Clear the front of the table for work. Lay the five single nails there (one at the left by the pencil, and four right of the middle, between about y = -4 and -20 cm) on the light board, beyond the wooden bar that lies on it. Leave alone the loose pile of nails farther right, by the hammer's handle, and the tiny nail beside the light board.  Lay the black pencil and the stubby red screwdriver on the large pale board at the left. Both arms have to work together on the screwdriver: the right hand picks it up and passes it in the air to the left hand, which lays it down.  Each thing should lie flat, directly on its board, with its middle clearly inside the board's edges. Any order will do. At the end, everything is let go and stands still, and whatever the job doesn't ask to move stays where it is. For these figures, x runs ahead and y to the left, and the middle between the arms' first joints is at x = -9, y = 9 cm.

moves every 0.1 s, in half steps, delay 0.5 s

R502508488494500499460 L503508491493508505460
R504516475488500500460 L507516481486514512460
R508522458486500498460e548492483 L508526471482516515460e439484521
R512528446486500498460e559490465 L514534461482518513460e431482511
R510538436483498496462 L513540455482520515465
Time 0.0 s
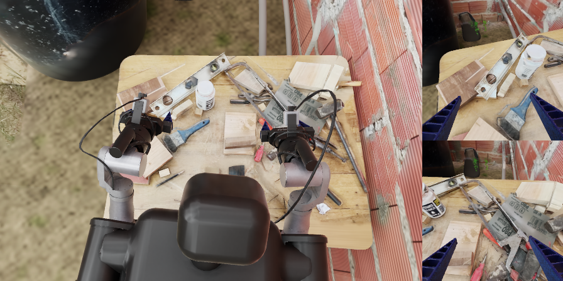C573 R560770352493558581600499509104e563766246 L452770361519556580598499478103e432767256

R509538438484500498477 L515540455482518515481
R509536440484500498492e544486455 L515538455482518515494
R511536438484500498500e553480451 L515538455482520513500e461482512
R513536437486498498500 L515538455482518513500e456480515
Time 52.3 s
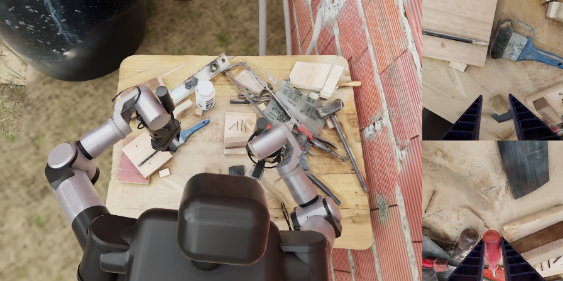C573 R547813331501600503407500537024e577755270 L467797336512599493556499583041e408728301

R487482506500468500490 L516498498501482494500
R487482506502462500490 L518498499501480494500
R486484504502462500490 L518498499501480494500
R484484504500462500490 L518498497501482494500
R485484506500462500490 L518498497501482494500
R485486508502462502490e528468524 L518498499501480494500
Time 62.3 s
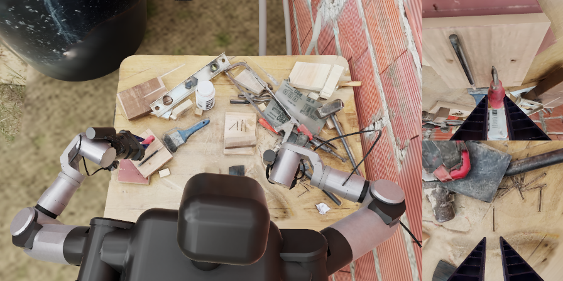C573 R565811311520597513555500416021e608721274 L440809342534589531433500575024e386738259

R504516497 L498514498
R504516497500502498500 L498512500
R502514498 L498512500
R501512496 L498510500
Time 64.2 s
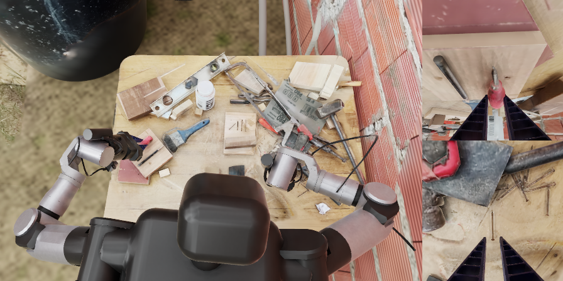C573 R567820312521597514553500415021e606727273 L437814343535588532433500574025e388740259

hold
hold
R500488498 L500468502
R500478498 L500444502
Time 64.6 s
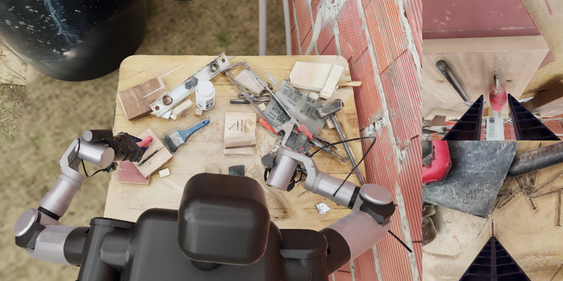C573 R568826312522596514553500415002e605729272 L437815342535588532433500574038e387739259

R500480500 L498454502
R499480504 L500466498
R500480502 L497466496
R501482504 L498464502
R498486502 L498472500
R498486502 L500478500
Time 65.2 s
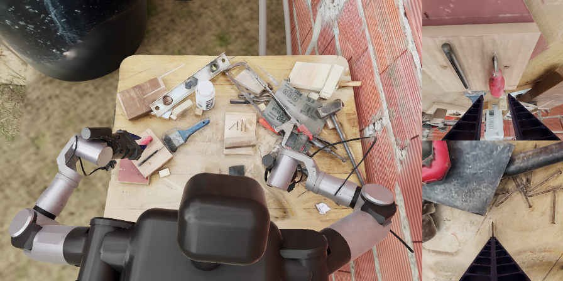C573 R568824312522597514553500415002e606728272 L437809343535588532433500574038e386737259

R501488504 L498480500
R501490504 L498484500
R500490502 L498486500e500502500
R500490502 L500486498
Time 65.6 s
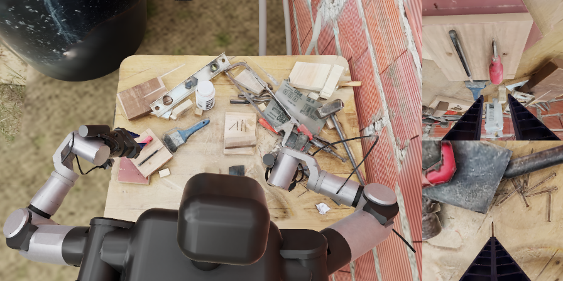C573 R568821312522597514553500415002e607727272 L437802343535588532433500574038e384734259

R500490502 L500486500
R498492502 L498490500
R498494502 L498494500
R500496502
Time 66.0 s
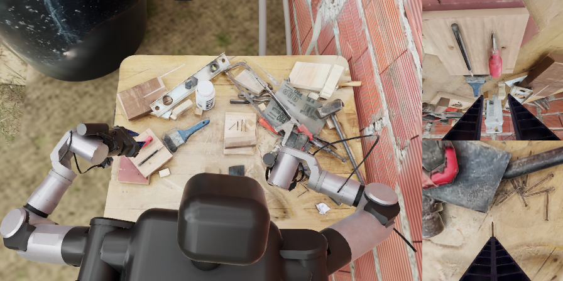C573 R568819312522597514553500415002e607726272 L437799343535588532433500574038e383732259

R500496502
R500496502
hold
hold
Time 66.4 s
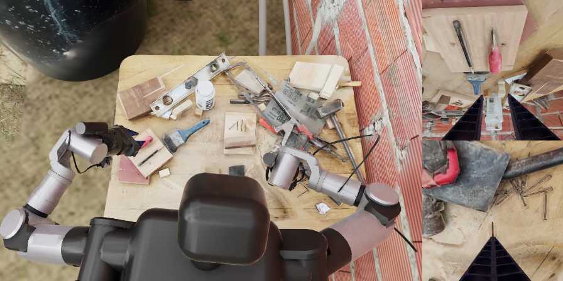C573 R568818312522597514553500415002e607725272 L437797343535588532433500574038e383732259

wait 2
R495490509500488500499
R491478518500476500499
R483466533500472500499
R476462544500472500499
R470468557502472500499
R469476561500472500499
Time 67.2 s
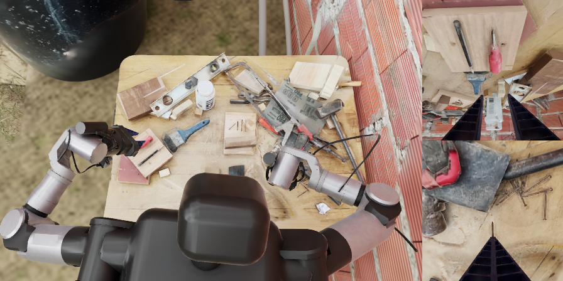C573 R568817312522597514554500416002e607725273 L437796343535588532433500574038e383732259

R469486561500474500499
R469490565502474500499
R467498564500472500499
R467500564500474500499e464514530
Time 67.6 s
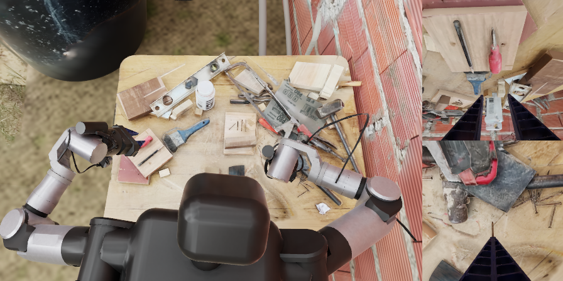C573 R564811319519597518570500429002e606722277 L437796343535588532433500574038e383732259

R467502564500474500499e462516528
R467502564500474500499
R469502563500474500499
R469502561500474500499
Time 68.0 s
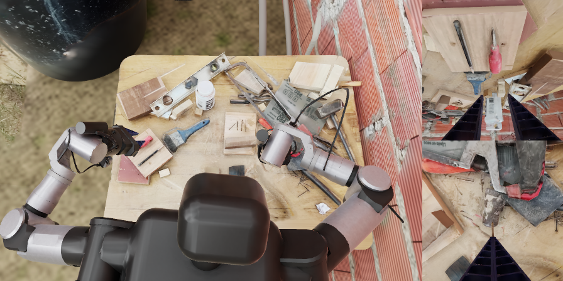C573 R558808332514597522584500445002e600721284 L437796343535588532433500574038e383732259

R471508561500474500499
R469514561500474500499
R485512535500486500499
R490518528500490500499
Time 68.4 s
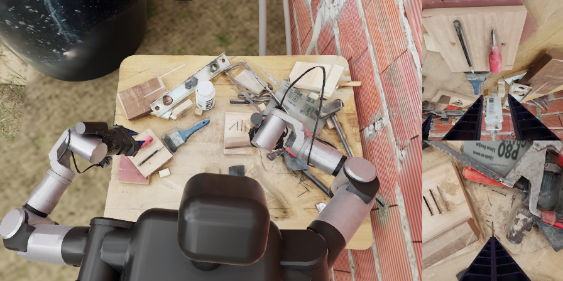C573 R550808345510597524593500464002e592723291 L437796343535588532433500574038e383732259

R486526530500484500499
R482526529500484500499
R494516517500492500499
R498516510
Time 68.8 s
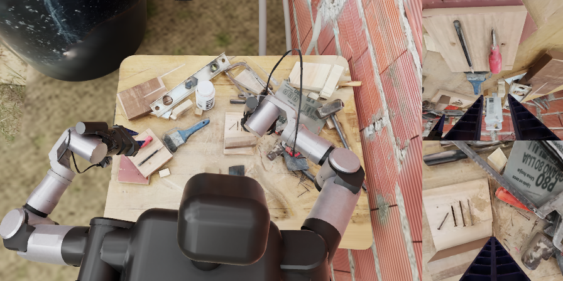C573 R544809356504597525598500482002e583724296 L437796343535588532433500574038e383732259

R497520509
R495522507
R499518506
R499516504
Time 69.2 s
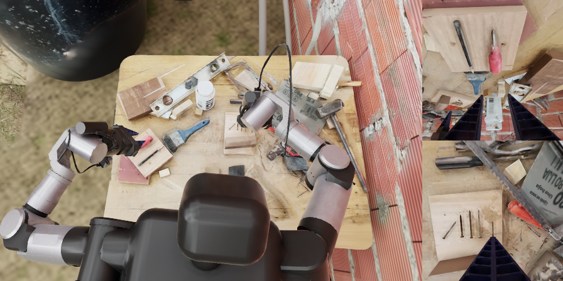C573 R541813362502597526600500492002e578725298 L437796343535588532433500574038e383732259

R499516504
R499516504
R501516504
R501512504
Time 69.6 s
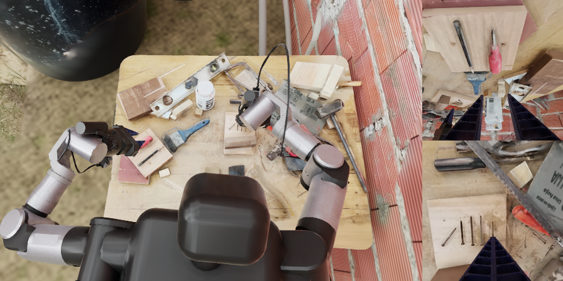C573 R540816364501597526600501493002e575726299 L437796343535588532433500574038e383732259

R502508502
R502504500
hold
hold
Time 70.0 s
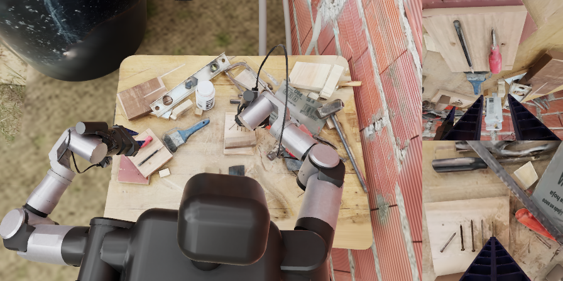C573 R540819365501597526600501492002e572727299 L437796343535588532433500574038e383732259

R500502500500500498514
R500502500500500498508
hold
hold
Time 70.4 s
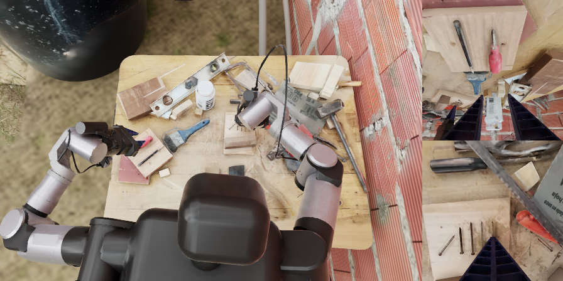C573 R540820365501597526600501492002e571728299 L437796343535588532433500574038e383732259

hold
hold
hold
R500482500
R500464498
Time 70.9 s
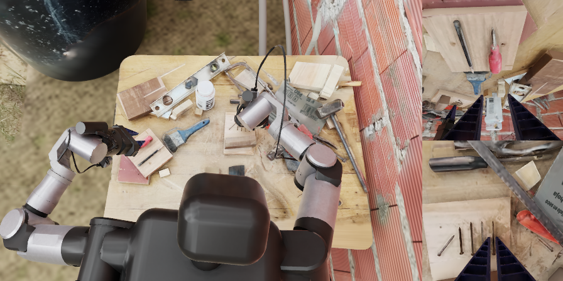C573 R540820365502597526600500493009e572727300 L437796343535588532433500574038e383732259

R496432503500500502535
R494410501500498502535
R495400505502498502523
R494406501502498502506
R494446501
R494482501e500502500
R497500496
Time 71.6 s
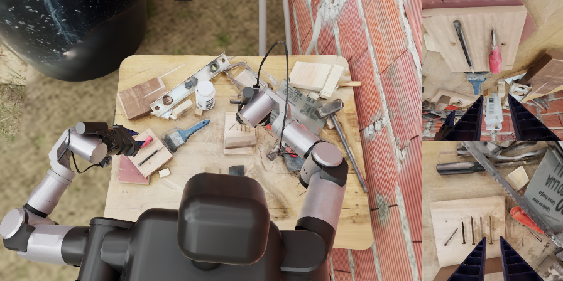C573 R541811364503597525600499492030e574724300 L437796343535588532433500574038e383732259

R495502497
hold
hold
hold
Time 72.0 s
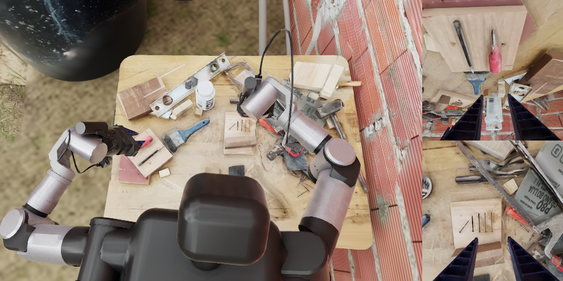C573 R540796365503596526600499492044e578717301 L437796343535588532433500574038e383732259

hold
hold
hold
hold
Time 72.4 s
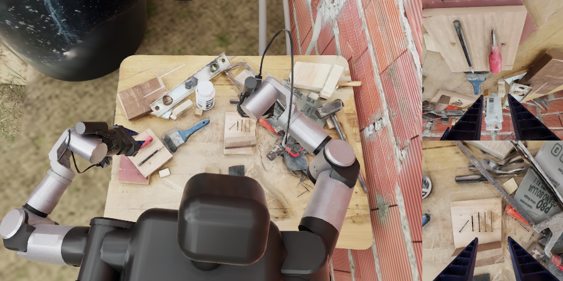C573 R540796365502596526600500493044e578718301 L437796343535588532433500574038e383732259

hold
hold
hold
hold
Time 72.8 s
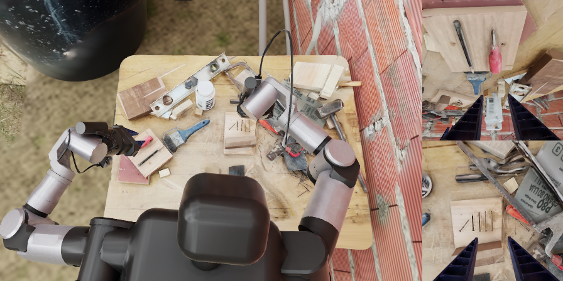C573 R540796365502597526600500493044e578718301 L437796343535588532433500574038e383732259

hold
hold
hold
hold
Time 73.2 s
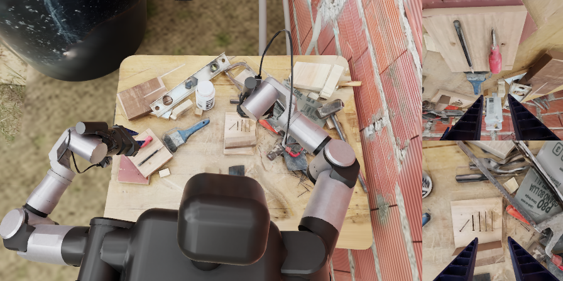C573 R540796365502597526600500493044e578718301 L437796343535588532433500574038e383732259

done
